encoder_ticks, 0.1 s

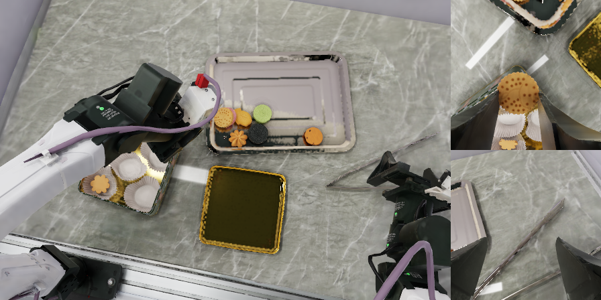R joints 2 76 11 55 14 8, 340 -322 118, 97 -18 -18, -20 -98 -9, 83. L joints -26 92 65 -39 7 17, 309 146 110, 32 -30 -90, -70 -72 -1, 46. Camera 146 4 767, 23 5 -97, 20 -98 -1
2071,2913,2170,2671,2208,2134,83,1754,3094,2792,1604,2129,2239,46

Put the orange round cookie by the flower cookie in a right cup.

2071,2913,2170,2671,2208,2134,83,1789,3033,2747,1597,2166,2303,33
